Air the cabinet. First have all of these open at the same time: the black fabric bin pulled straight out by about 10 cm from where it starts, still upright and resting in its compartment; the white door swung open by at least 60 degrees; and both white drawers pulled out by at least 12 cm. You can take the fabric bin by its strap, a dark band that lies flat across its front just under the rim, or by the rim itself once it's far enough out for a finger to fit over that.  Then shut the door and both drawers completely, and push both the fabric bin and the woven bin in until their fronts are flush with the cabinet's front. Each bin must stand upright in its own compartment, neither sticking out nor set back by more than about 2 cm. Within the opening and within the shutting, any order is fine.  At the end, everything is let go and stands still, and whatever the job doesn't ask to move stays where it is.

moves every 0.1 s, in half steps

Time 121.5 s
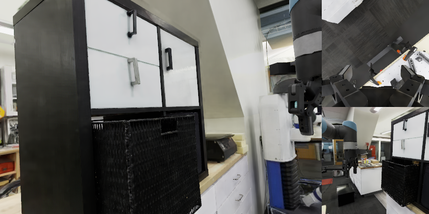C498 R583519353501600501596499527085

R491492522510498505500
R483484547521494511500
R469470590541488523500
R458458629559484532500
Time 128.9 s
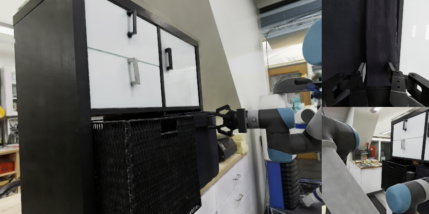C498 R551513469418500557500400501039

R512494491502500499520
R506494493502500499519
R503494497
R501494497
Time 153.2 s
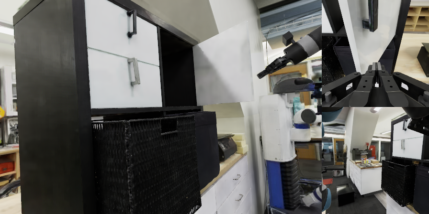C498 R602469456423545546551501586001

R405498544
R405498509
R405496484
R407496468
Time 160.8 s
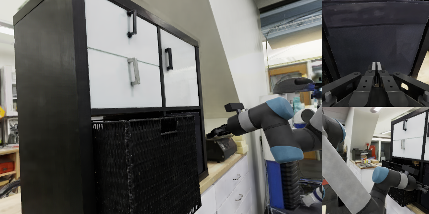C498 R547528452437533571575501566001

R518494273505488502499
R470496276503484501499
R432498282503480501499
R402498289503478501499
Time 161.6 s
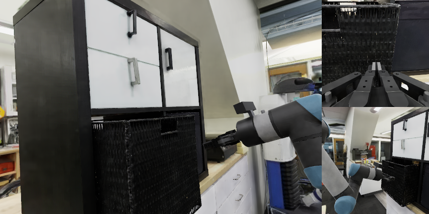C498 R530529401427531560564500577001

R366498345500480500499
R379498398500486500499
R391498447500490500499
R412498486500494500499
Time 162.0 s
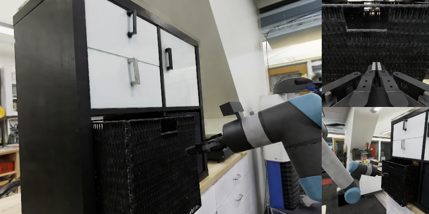C498 R515529387423531555558500581001

R425498511
R436498524
R443498532
R442498539
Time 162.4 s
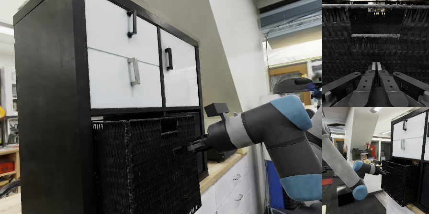C498 R507529389422532554557500582001

R437498543
R426498553
R413498560
R404498568
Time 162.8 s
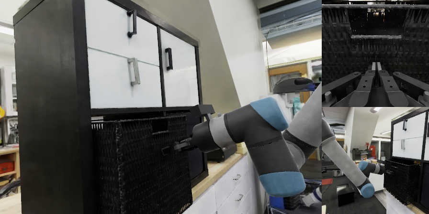C498 R499529395422532554557500582001

R399498572
R395498573
R394498576
R402498568
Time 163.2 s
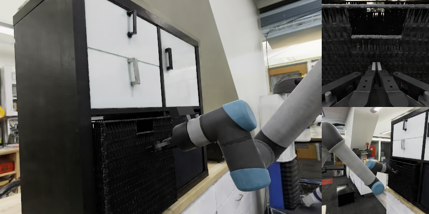C498 R486529404422531554557500582001

R412498562
R438498544
R459500528
R477500517
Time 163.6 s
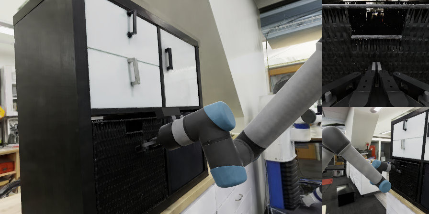C498 R478529410422531554557500582001

R488500509
R495500504
hold
hold
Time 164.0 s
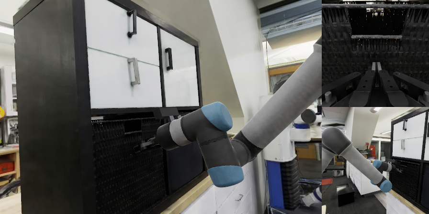C498 R477529410422531554557500582001

hold
R517494489501500502514
R536490476503500501507
R568476460503504503526
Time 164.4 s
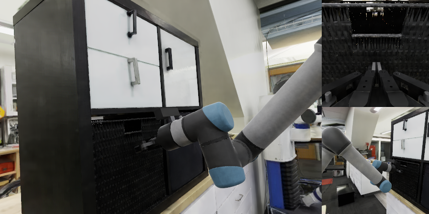C498 R478529409422531554557500582006

R598462449504508505526
R628440448507520508540
R648422451511528513540
R657410457514534514540
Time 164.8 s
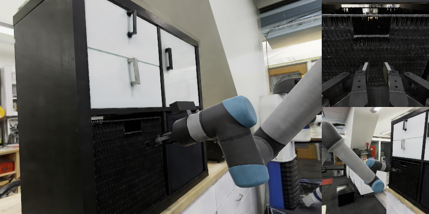C498 R491523404425528560563500578033

R658406461514536516540
R637416466514532514540
R616428472511528513535
R580450479508520510528
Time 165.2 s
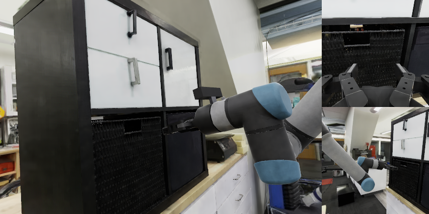C498 R508514400433520571573500569071

R550466486507512506520
R529480491503506503509
R517488494
R509492495
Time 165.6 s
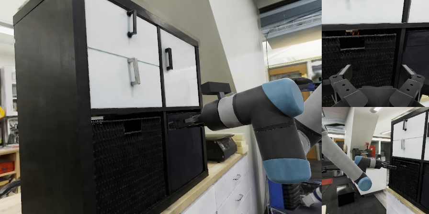C498 R512511399435518574575500566085

R507494495
R505494496
R504496499
hold
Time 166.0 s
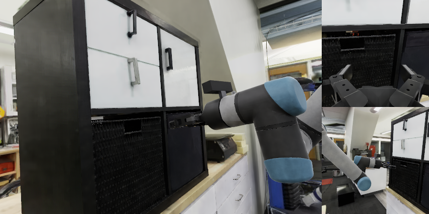C498 R513510398435518574575500566085

hold
hold
hold
hold
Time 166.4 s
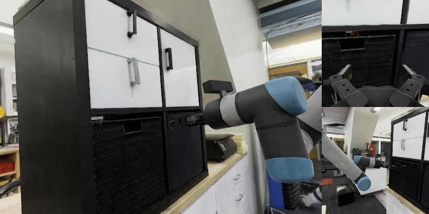C498 R513510398435518574575500566085

hold
hold
hold
hold
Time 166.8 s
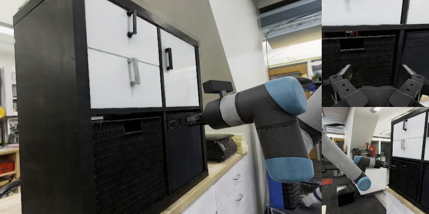C498 R513510399435518574575500566085

hold
hold
hold
hold
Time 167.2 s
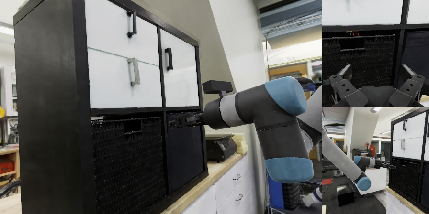C498 R513510399435518574575500566085

done
